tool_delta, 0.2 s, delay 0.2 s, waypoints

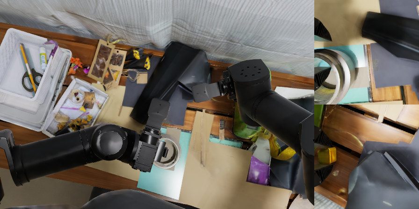R 233 1003 265, 10 97 20, -24 -17 96, 28. L -19 966 68, 3 100 8, 95 -1 -31, 45. Camera 1021, 0 98 20, 100 0 0

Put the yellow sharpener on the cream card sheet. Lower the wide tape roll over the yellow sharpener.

R502500499500502500484 L500499502500500500466
